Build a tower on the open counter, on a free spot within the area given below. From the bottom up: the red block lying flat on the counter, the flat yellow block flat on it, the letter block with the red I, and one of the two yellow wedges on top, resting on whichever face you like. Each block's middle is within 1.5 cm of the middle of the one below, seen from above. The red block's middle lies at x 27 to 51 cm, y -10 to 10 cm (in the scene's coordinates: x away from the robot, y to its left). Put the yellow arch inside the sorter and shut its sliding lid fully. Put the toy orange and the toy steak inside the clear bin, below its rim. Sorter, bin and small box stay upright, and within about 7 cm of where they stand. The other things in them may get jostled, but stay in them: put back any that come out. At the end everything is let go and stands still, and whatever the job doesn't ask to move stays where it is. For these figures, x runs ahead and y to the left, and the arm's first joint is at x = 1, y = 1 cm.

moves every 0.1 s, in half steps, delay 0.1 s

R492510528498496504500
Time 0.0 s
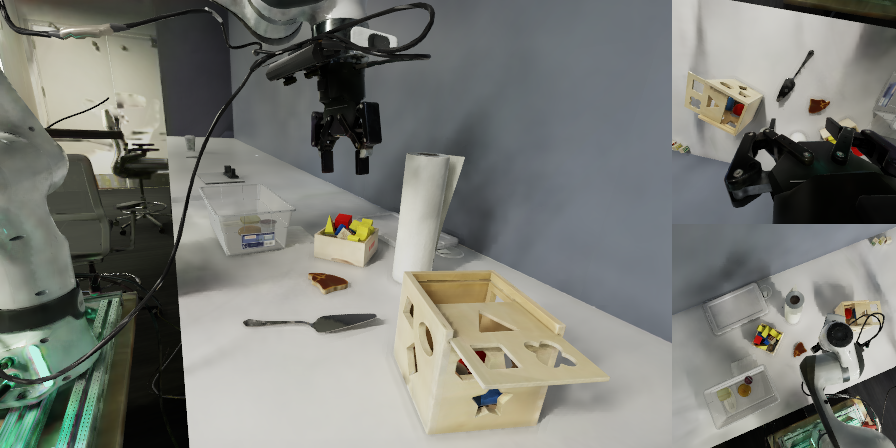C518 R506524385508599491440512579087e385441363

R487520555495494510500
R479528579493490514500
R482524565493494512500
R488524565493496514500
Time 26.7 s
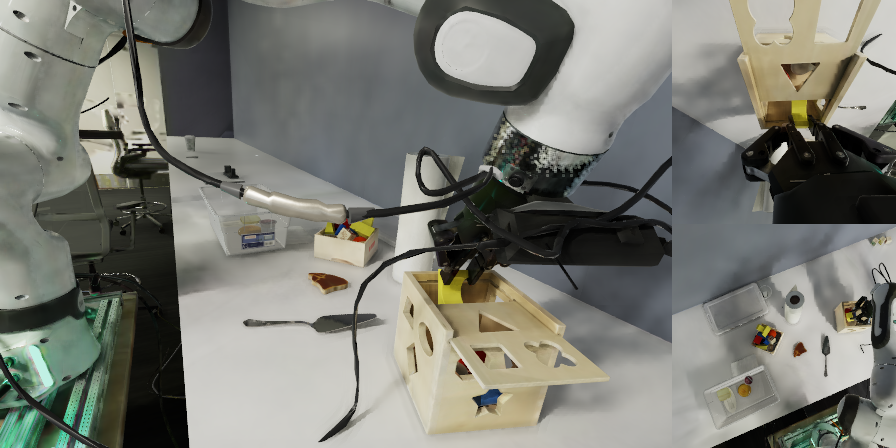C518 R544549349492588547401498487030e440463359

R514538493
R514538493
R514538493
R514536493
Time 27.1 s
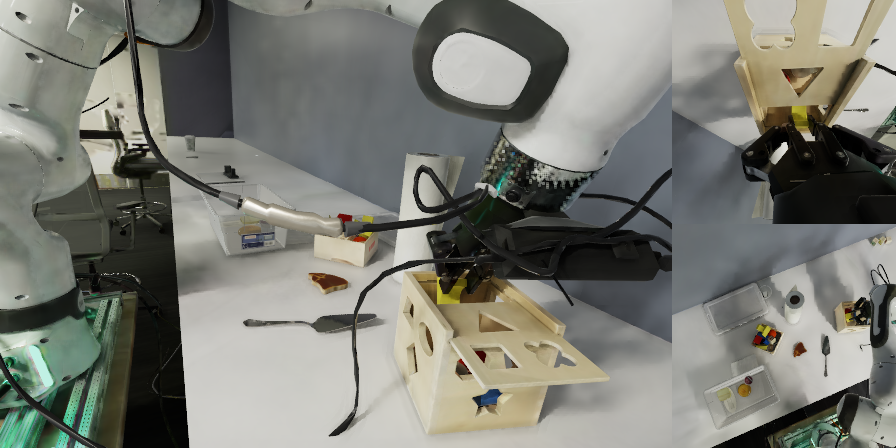C518 R544552349492588547401498487030e440463359

R512536493
R512530493
R512524493
R514520493
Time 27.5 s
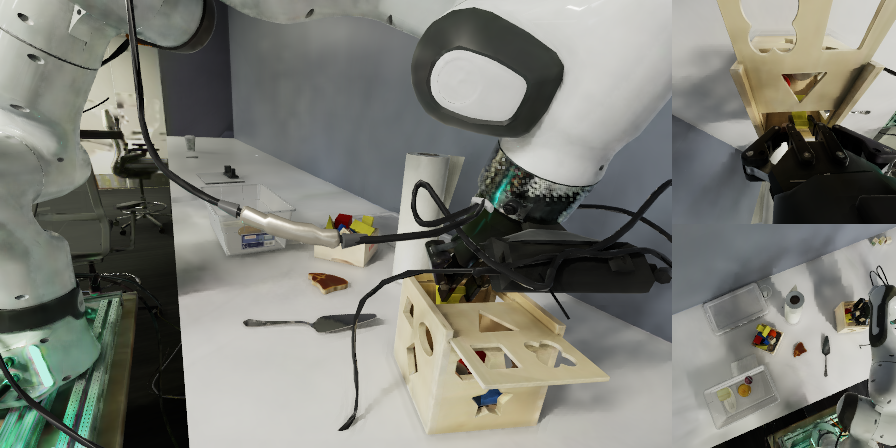C518 R544555349492588547401498487030e441464359

R514518493
R510516495
R506512496
R504506498
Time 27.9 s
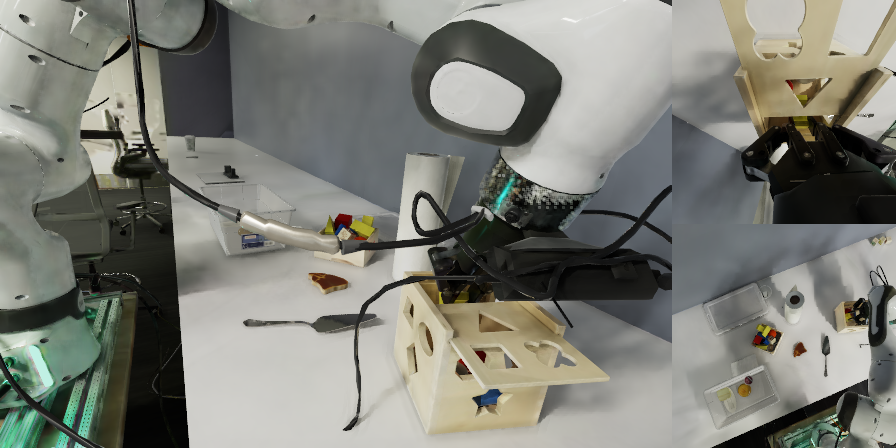C518 R545557348494588546401500488030e441465359

hold
hold
hold
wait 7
R500496500500500500514
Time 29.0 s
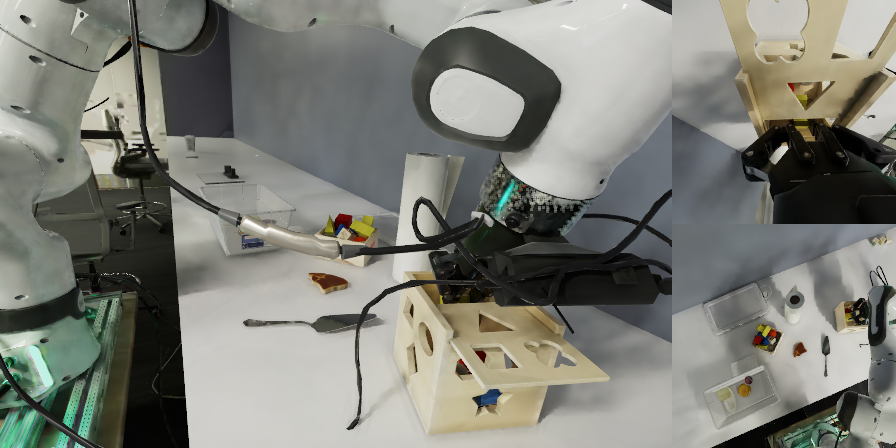C518 R546557348494588546401500488030e442465359

R500496500500500500508
R500498500500500500508
R498498500500500500508
hold
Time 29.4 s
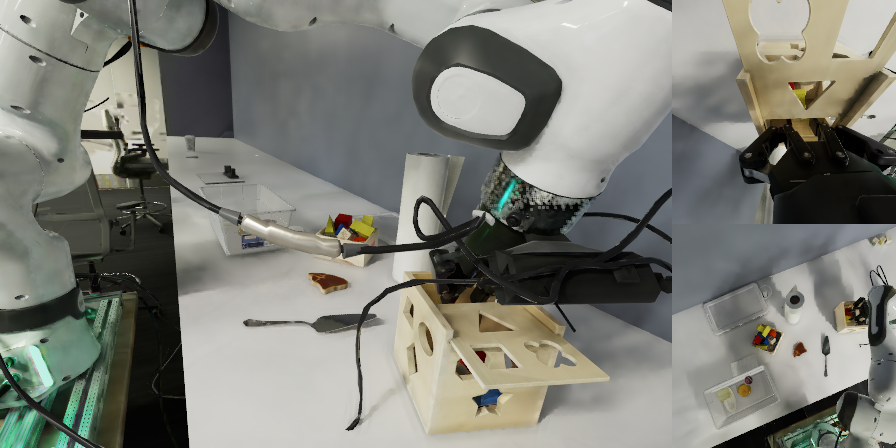C518 R546557348494588546401500488038e442465359

hold
hold
hold
hold
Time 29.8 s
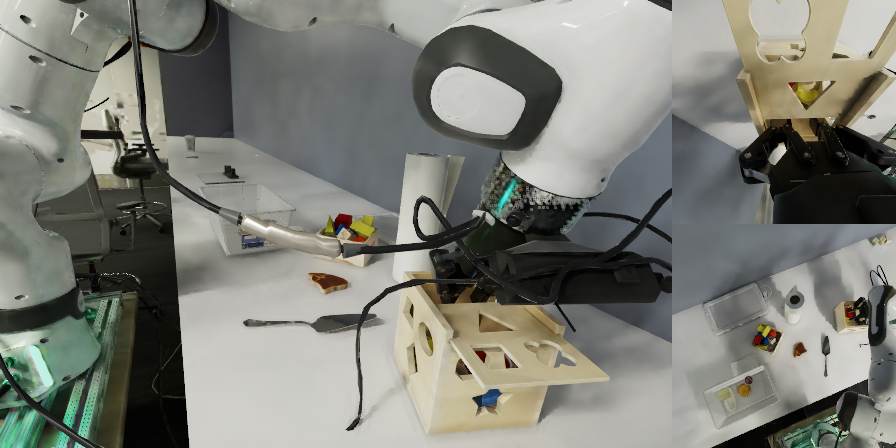C518 R546557348494588546401500488038e442465359

hold
hold
R498462502
R498424504
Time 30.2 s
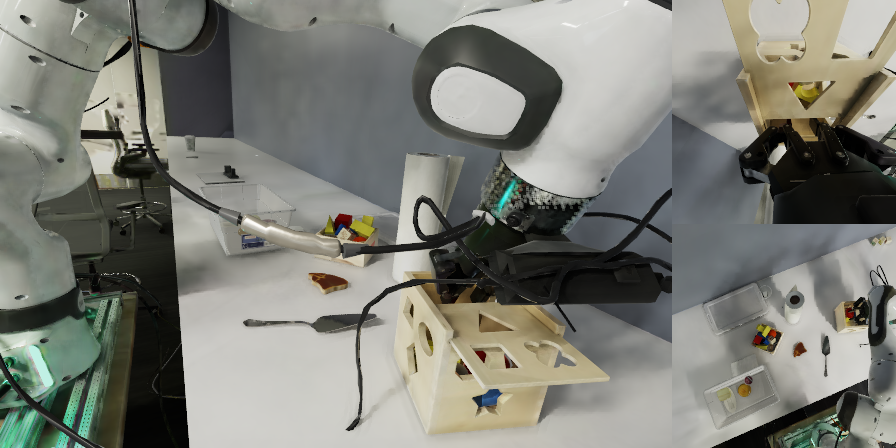C518 R546557348495588546401500488038e441465359

R499392486488500499500
R498378468474502500500
R496388432460502502500
R497404410452502501500
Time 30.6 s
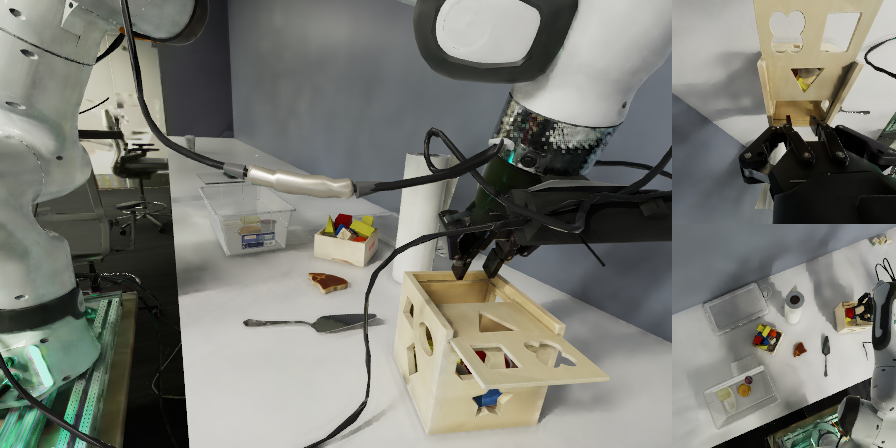C518 R548540344499592539401504487038e438461359

R500432402452502503500
R504454404454504503500
R505468412458504504500
R509478412458504504500
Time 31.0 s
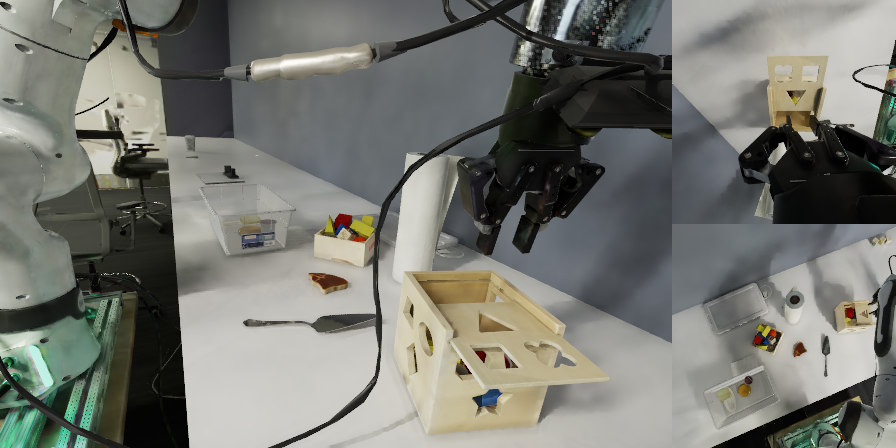C518 R548530331500598520401503486038e435459360

R515480409458504502500
R519484409458504500500
R524496405458504498500
R526508401456504497500
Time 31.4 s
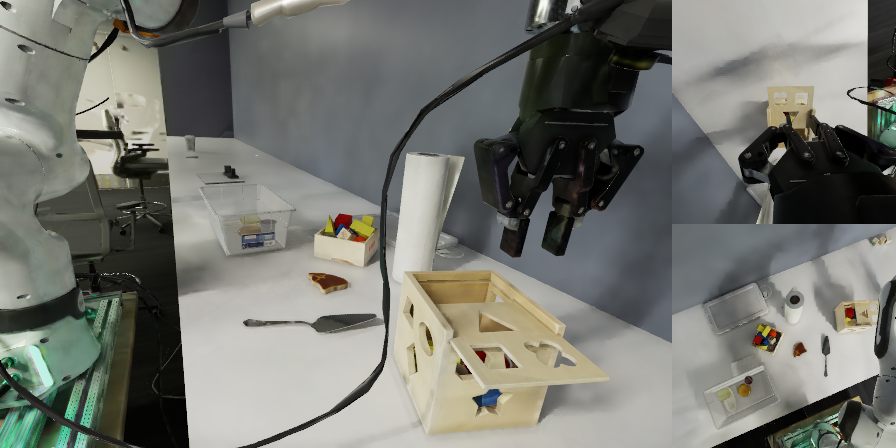C518 R548526318501600503401501486038e435459360

R525516407458504498500
R523542419456504497500
R520564433454504497500
R513572449458504498500
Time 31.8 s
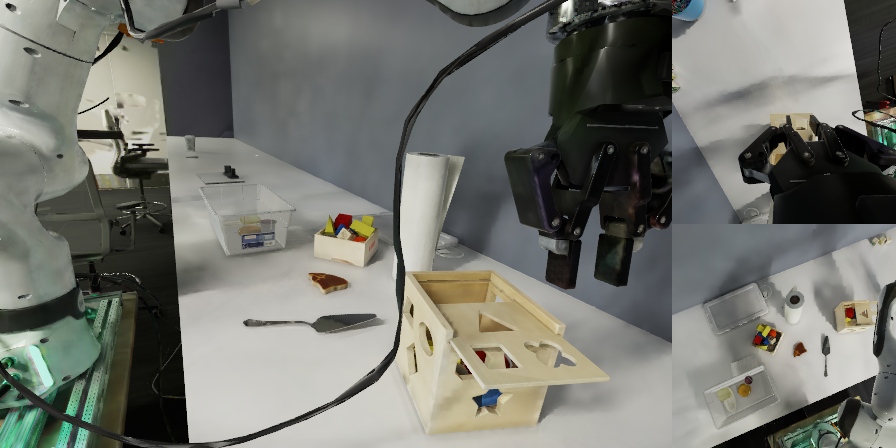C518 R551528304504599484401501486038e437460360

R508584470470502500500
R503590484480502499500
R503580490486502499500
R501584490488504499500
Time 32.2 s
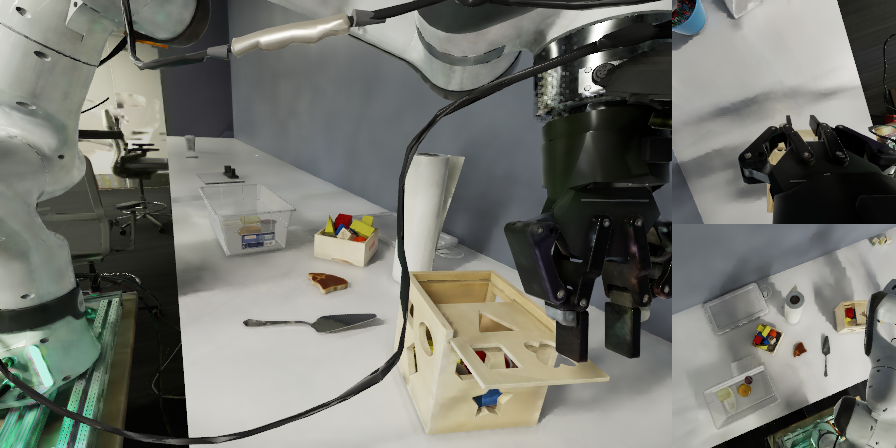C518 R552542299504596472401500486038e438461363

R500586494490504499500
R502578494490502499500
R502552508490502499500
R503526522492502500500
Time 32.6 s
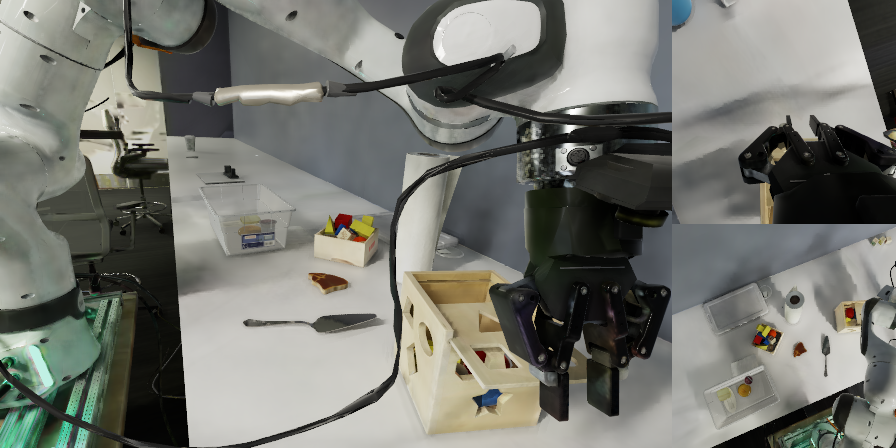C518 R551554299504596471401500487038e440463363

R501508546492502500500
R499498560492502500500
R492496570494502500500
R488494567494502498500
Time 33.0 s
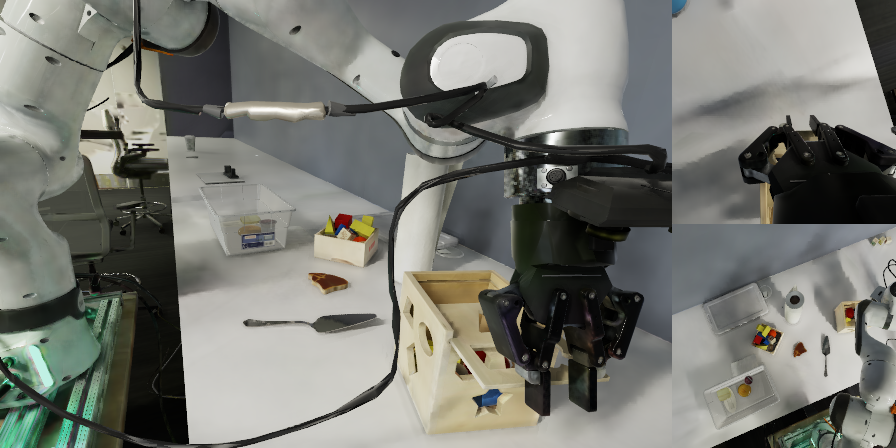C518 R552556305503595470401499487038e440463365

R485492559
R484492539
R486494531
R486494527
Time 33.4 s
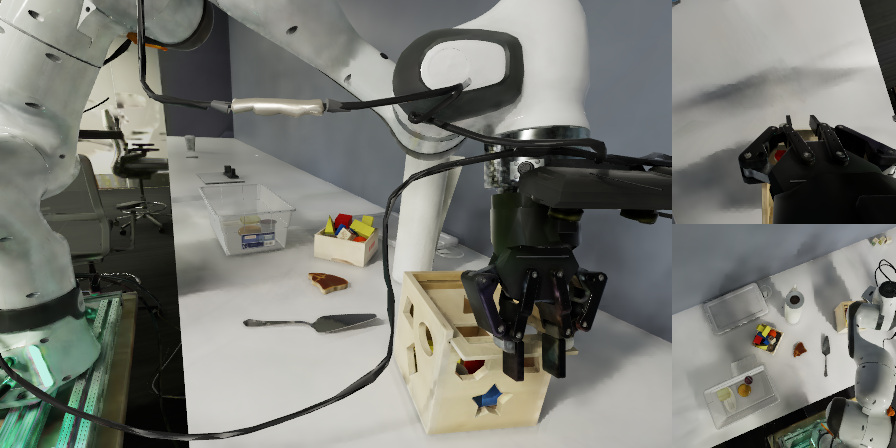C518 R551556313504595470401499486038e438461368

R489494525
R491494525
R491494525
R491496523
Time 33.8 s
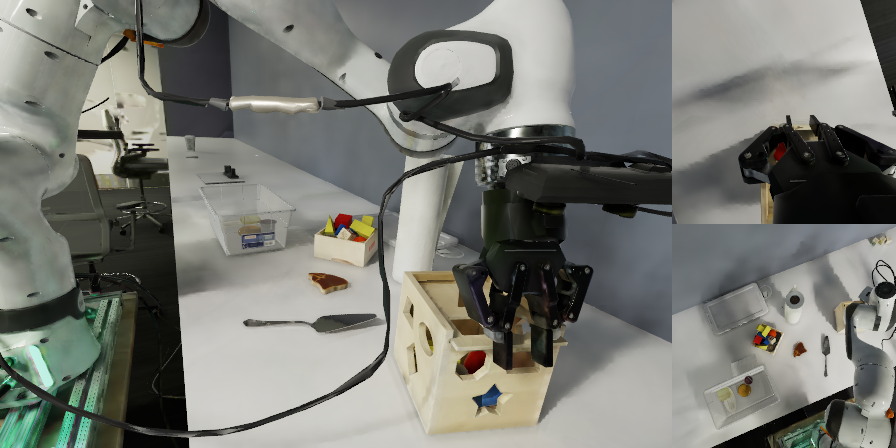C518 R550556317504595470401500487038e437460369

R491496523
R491494520
R493494514
R494494508
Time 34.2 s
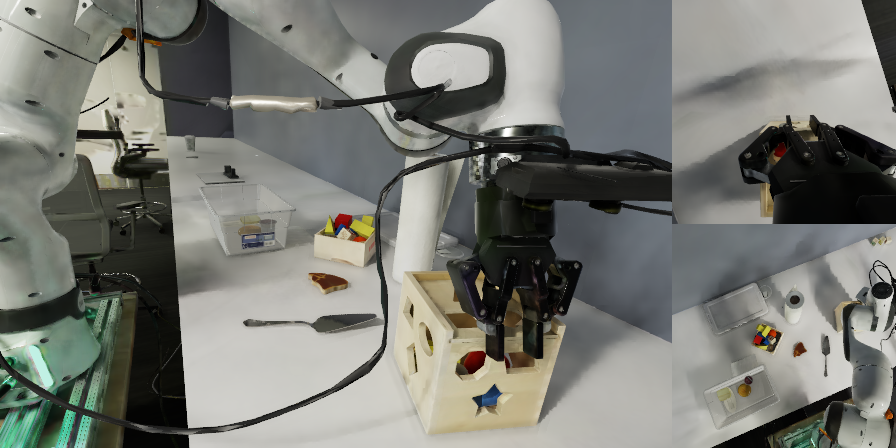C518 R550556320504595470401499487038e436459370

R494494506
R496494506
R496494506
R496496506
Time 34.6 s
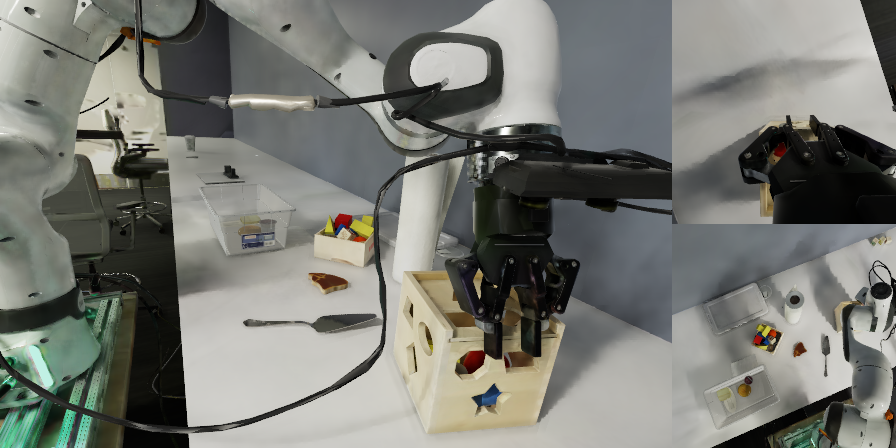C518 R550555320504595469401500487038e435459370

R496496504
hold
hold
hold
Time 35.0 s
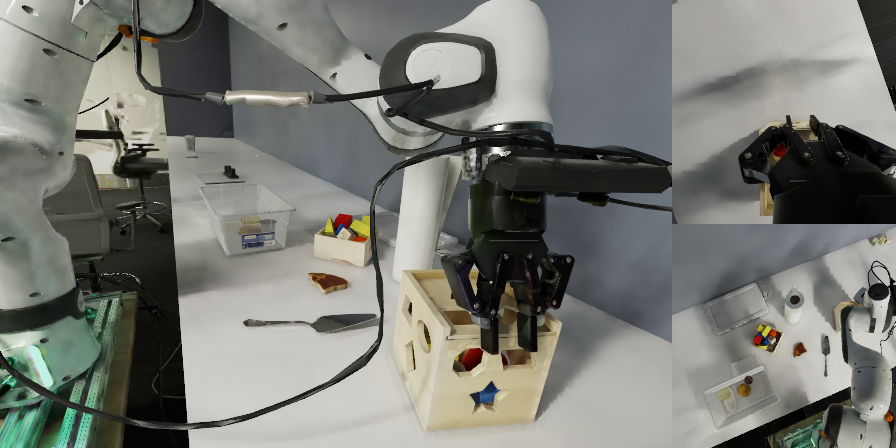C518 R549555321504595468401500487038e434458371

hold
R502502496
R502500496
R504500496
R504500498
R504500498
R500460494502498502500
R499422490
R485412515504494502500
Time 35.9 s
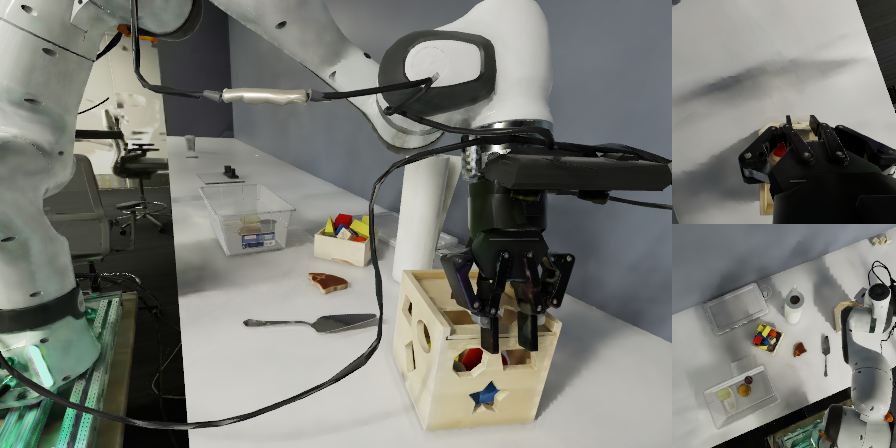C518 R549552320505594468401501488038e433457370

R467416542508490506500
R452434565510486509500
R454458561508486508500
R448476569507486510500
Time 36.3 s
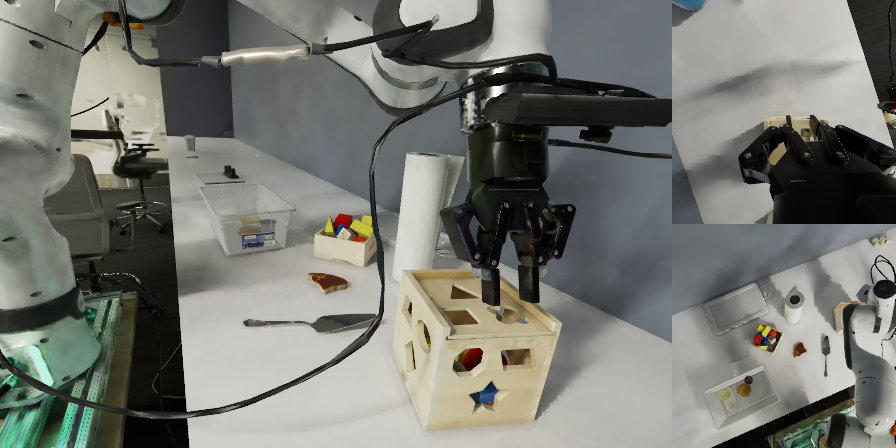C518 R548541325507595470401502485038e428454370

R442486575509486511500
R437488584509486511500
R444488571508488508500
R442490571508488508500
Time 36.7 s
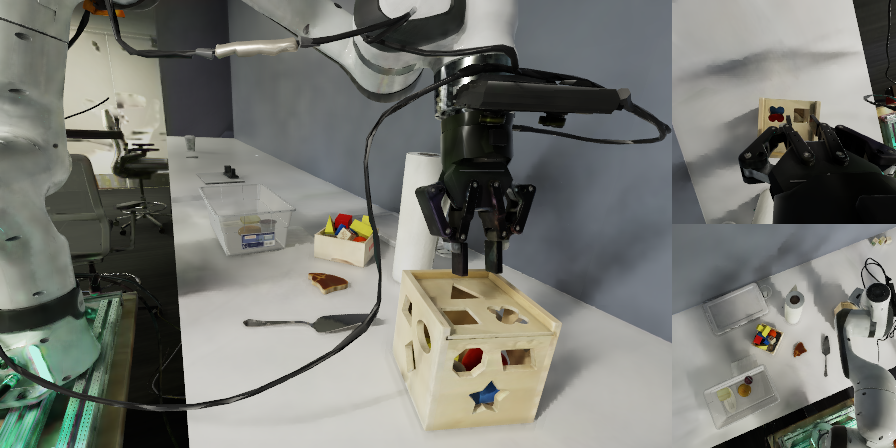C518 R543539336506596473402501479038e422450370

R440494575508488508500
R435498582510488509500
R444498567508492506500
R442500569508492506540
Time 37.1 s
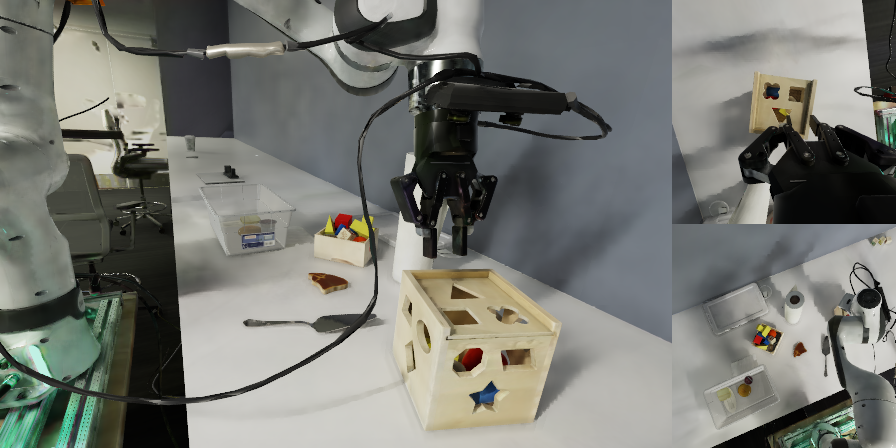C518 R537539347506597478404500473038e416447370

R442504571508492506540
R439508579508490506537
R450506565506492506528
R450510565506492504520
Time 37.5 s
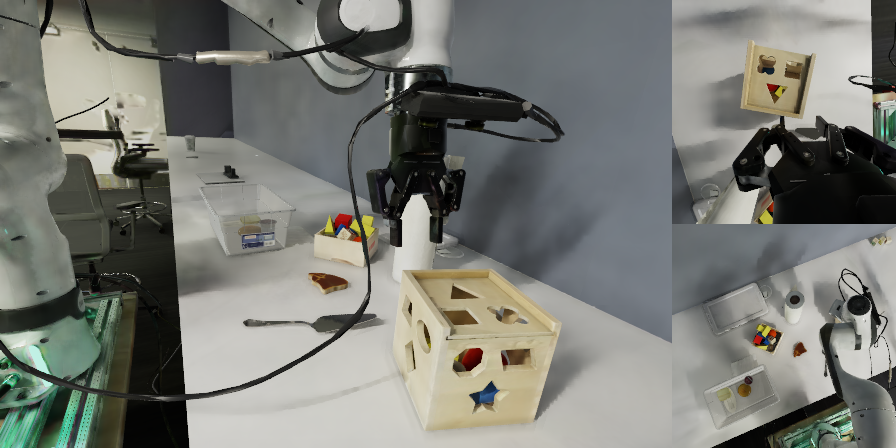C518 R530541358505598481405499468063e410445369

R450514565506492504511
R448520573508492504500
R458514562508492502500
R462518564508492500500
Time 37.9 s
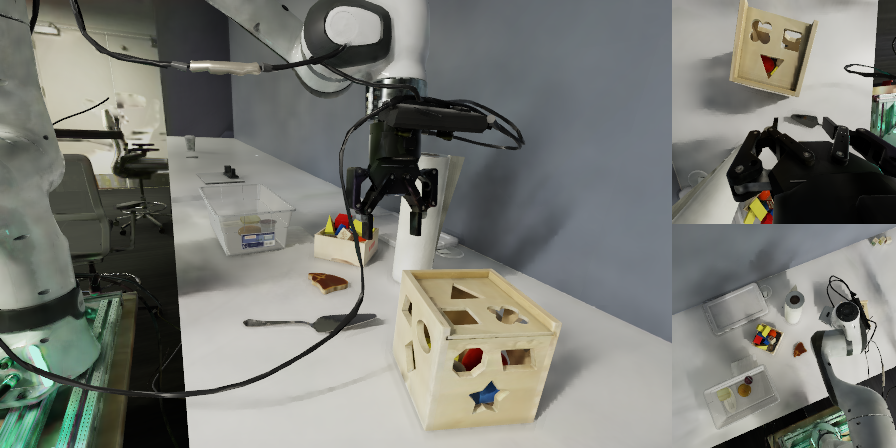C518 R523544369503599484407497463079e406444369

R462524568510492501500
R458530576510492501500
R464524564510494501500
R464528566512494503500
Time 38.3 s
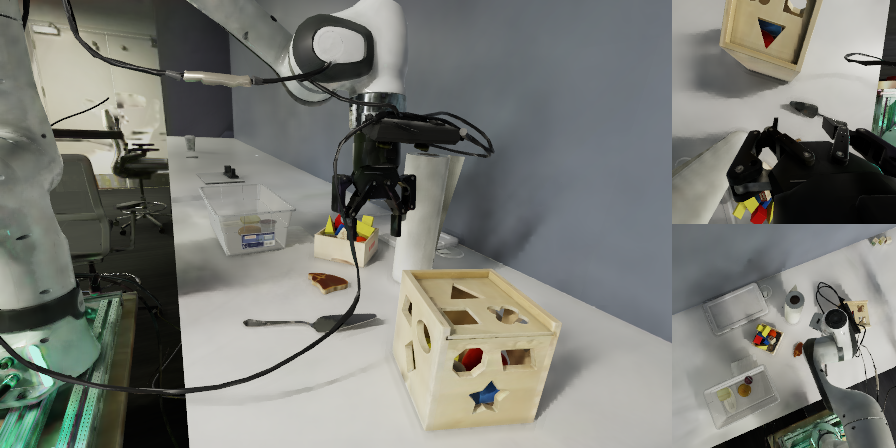C518 R518549379503599486410497458079e404443369

R464530568514492503500
R462536574514492503500
R468530562512492501500
R468534562512492503500
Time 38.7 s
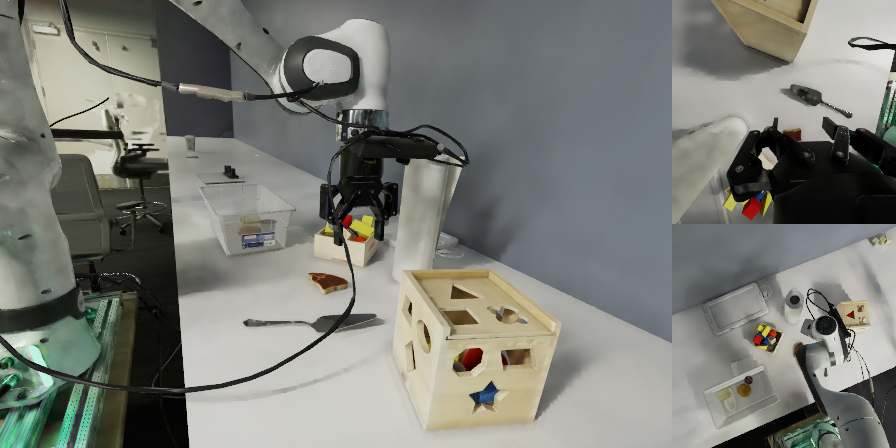C518 R513554387502599489411497454079e403443370

R468538564512492503500
R466542566514492503500
R473536557512492503500
R479538549510492503500
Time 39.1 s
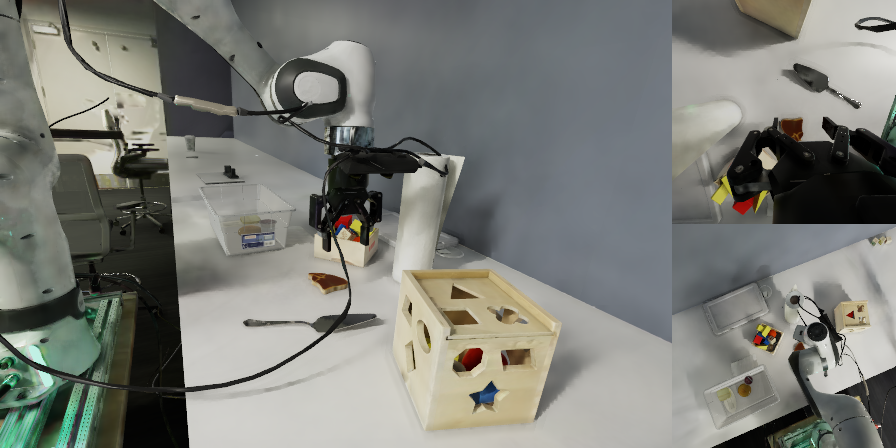C518 R508561396502600493413498450079e403443371

R486536539510492503500
R492536536510492503500
R496534530508494502500
R498528526508494502500
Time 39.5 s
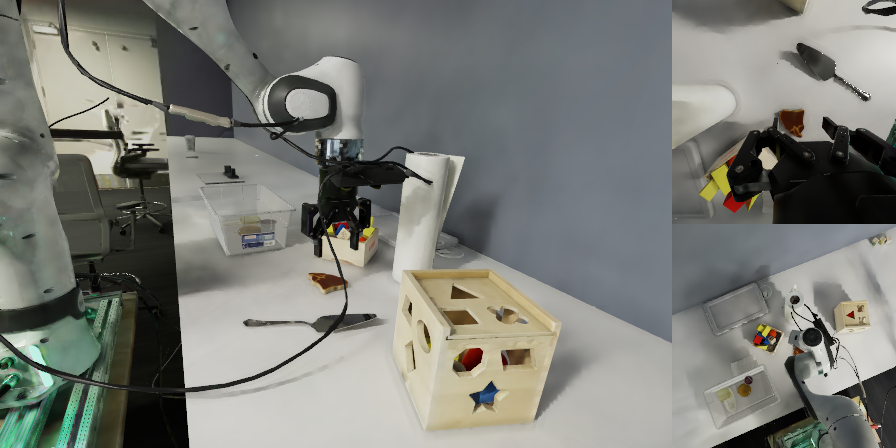C518 R504566402501600496415499448079e403443372

R501524524506494502500
R503520522506494502500
R503518520506496502500
R503518520506496502500
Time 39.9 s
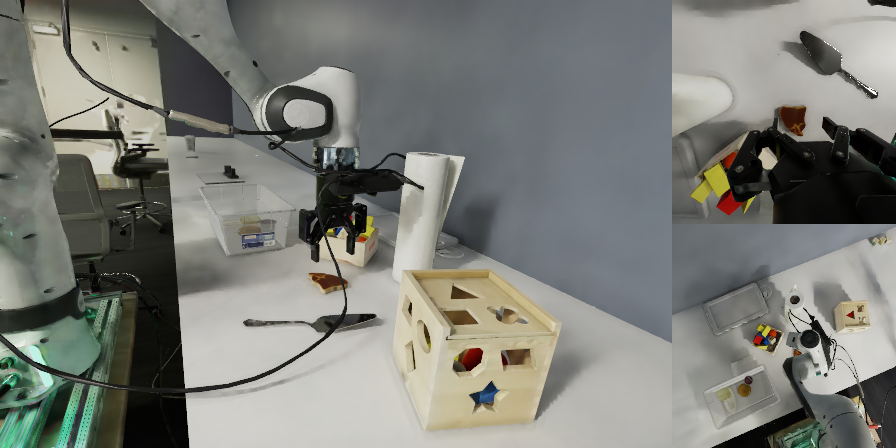C518 R503569404501600497416499446079e404443373

R503518518506496502500
R505516516506496502500
R507512514506496502500
R509508511506498502500
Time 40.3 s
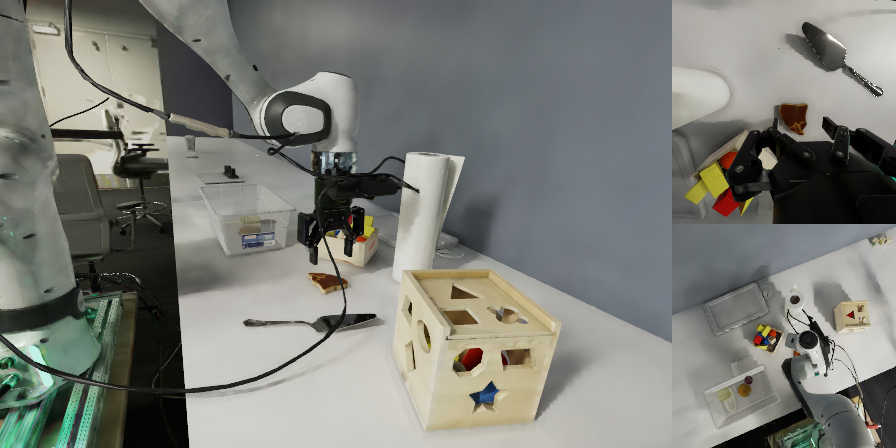C518 R502571406501600498416499445079e405443374

R510504509
R510504509
R510504509
R510504507
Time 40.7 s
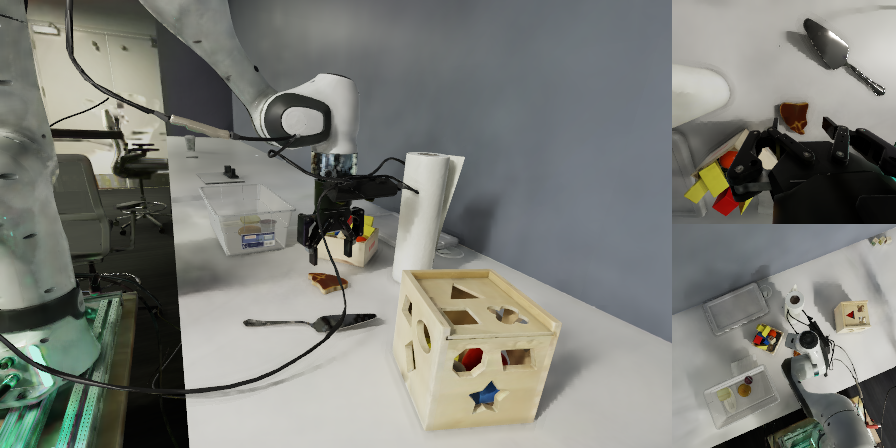C518 R502572406500600499416500445079e405444374

R510502503
R510500501
R508498498
R506498498
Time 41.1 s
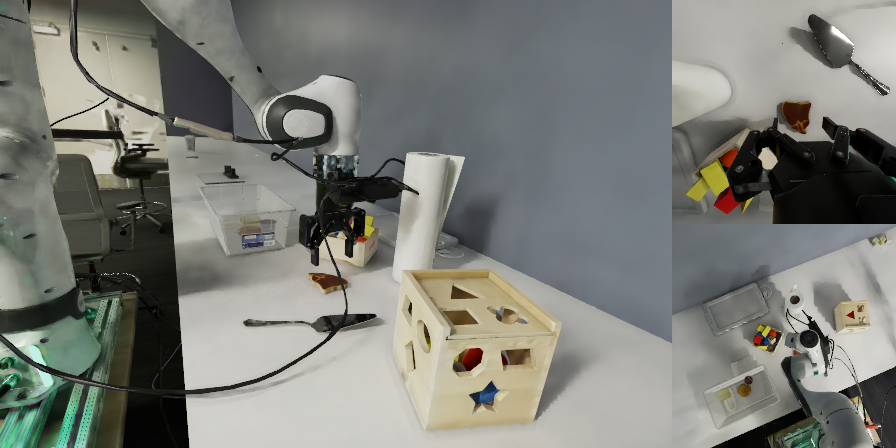C518 R503572407500600500417500444079e406444375

hold
hold
R496500498
R496500500
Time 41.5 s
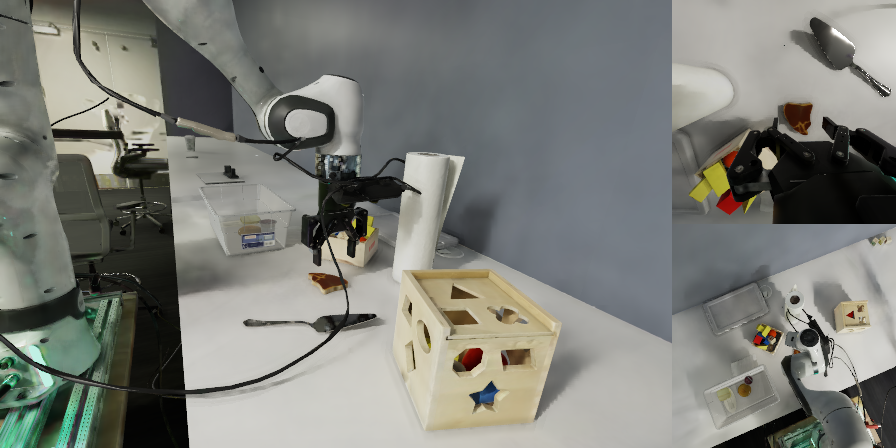C518 R504572407500600500417500445079e407444375

R496500500
R496500500
R496500500
R496500498
R496500498
R494512498500504500500
R492524498500510500500
R492540500500510500500
R496548500500508500500
R500550502500506498500
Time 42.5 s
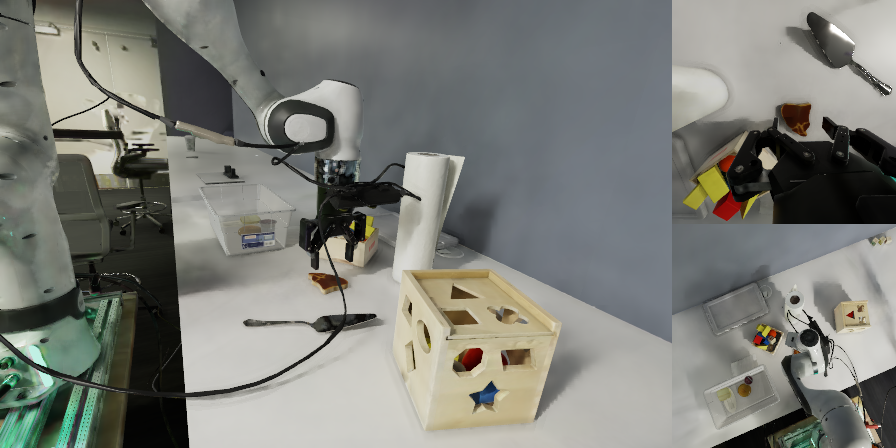C518 R502575406498600500416498446079e408445376

R504544502500506496500
R504536502500504494500
R506528502500504494500
R504524502500504494500
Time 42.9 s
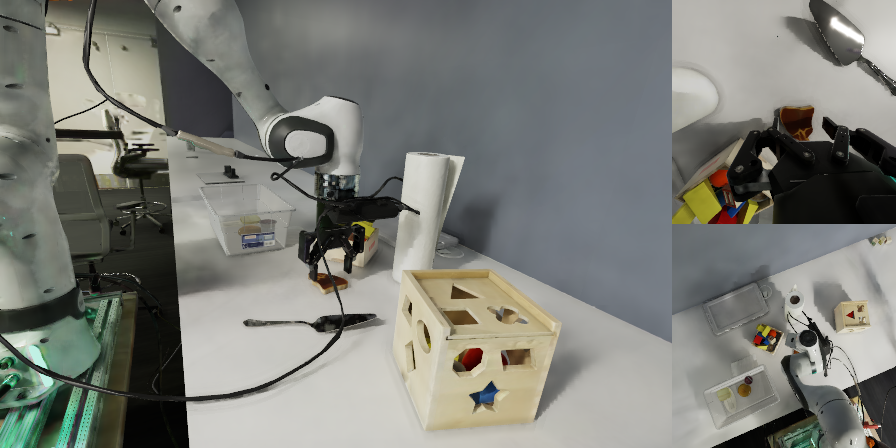C518 R502582406497600499415497447079e412446378

R504522502500504494500
R504522502502504494500
R504520502502504494500
R504516502
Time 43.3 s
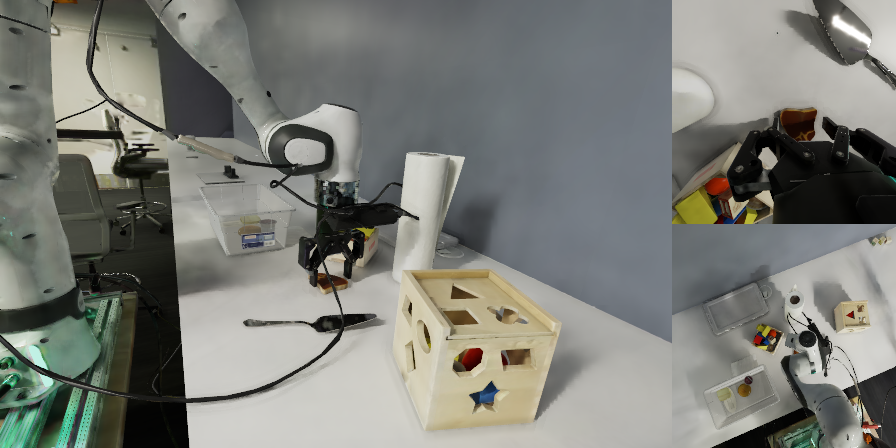C518 R502584406498600499415498447079e413447379

R504510502
R504506502
R504502502
R504502502
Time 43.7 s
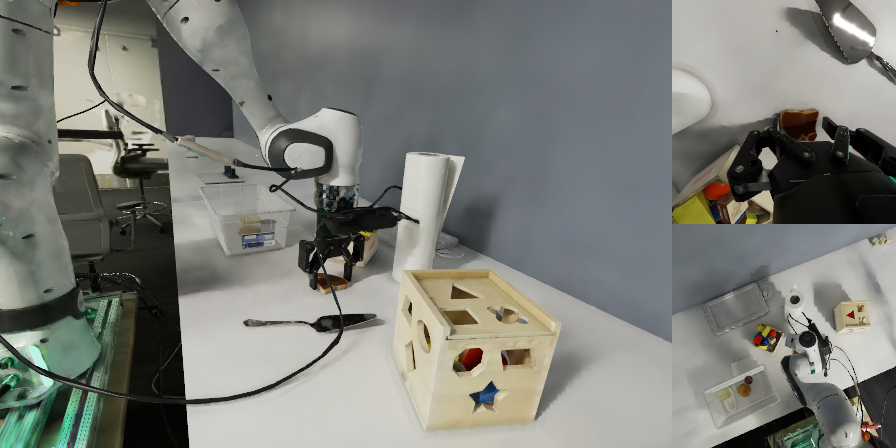C518 R502585406498600500415498448079e414447380

hold
hold
hold
hold
